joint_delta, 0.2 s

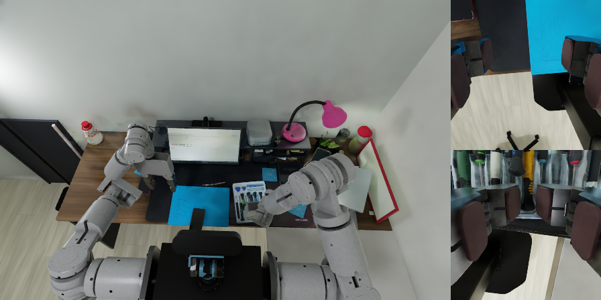R joints 41 112 108 114 145 -5 -124, 372 -199 17, 17 3 -98, 10 -100 -2, 28. L joints -150 -89 129 -110 -66 142 -77, 440 272 207, 0 0 -100, -13 -99 0, 95. Camera -104 -39 1334, 57 1 -82, 3 -100 1

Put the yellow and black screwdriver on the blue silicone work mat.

R500500500500500500500490 L500500500500500500500501
